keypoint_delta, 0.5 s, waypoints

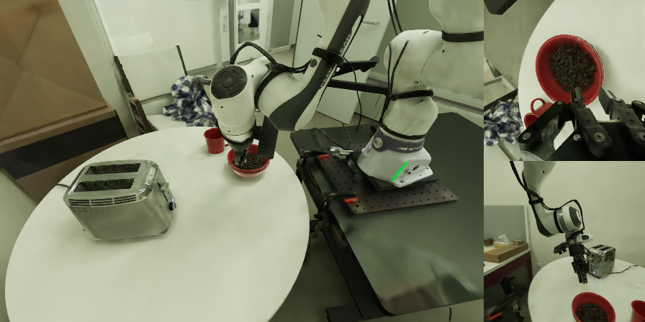R 6 450 534, 10 89 44, -22 45 -87, 29. Camera 584, 0 66 75, 100 0 0

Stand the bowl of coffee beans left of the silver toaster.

R513508552481548401480504390
